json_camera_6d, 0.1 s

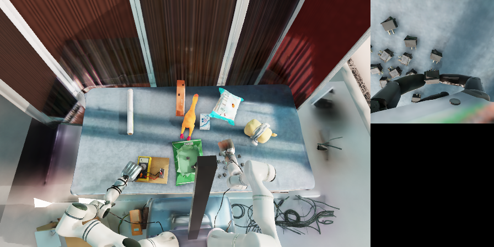R 233 167 1306, 8 43 90, -26 -86 44, 17, tips 5 98 109, -8 116 140, -16 79 91, -33 80 78, -49 78 65. L -263 297 1268, 29 44 85, 33 -88 35, 0, tips -14 100 105, 5 105 143, 11 79 90, 26 80 78, 42 87 67. Camera 1303, -1 -45 -89
{"right": {"position": [0.233, 0.167, 1.306], "rotation": [-0.962, 0.269, -0.044, -0.260, -0.862, 0.436], "gripper": 0.017, "thumb": [0.005, 0.098, 0.109], "index": [-0.008, 0.116, 0.140], "middle": [-0.016, 0.079, 0.091], "ring": [-0.033, 0.080, 0.078], "little": [-0.049, 0.078, 0.065]}, "left": {"position": [-0.263, 0.297, 1.268], "rotation": [-0.898, -0.185, 0.400, 0.335, -0.876, 0.346], "gripper": 0.000, "thumb": [-0.014, 0.100, 0.105], "index": [0.005, 0.105, 0.143], "middle": [0.011, 0.079, 0.090], "ring": [0.026, 0.080, 0.078], "little": [0.042, 0.087, 0.067]}}

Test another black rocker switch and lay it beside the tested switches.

{"right": {"position": [0.279, 0.161, 1.325], "rotation": [-0.938, 0.340, 0.070, -0.278, -0.856, 0.437], "gripper": 0.000, "thumb": [0.005, 0.098, 0.110], "index": [-0.008, 0.116, 0.140], "middle": [-0.016, 0.079, 0.091], "ring": [-0.033, 0.080, 0.078], "little": [-0.049, 0.078, 0.065]}, "left": {"position": [-0.263, 0.297, 1.268], "rotation": [-0.898, -0.187, 0.400, 0.336, -0.876, 0.346], "gripper": 0.000, "thumb": [-0.014, 0.100, 0.105], "index": [0.005, 0.105, 0.143], "middle": [0.011, 0.079, 0.090], "ring": [0.026, 0.080, 0.078], "little": [0.042, 0.087, 0.067]}}
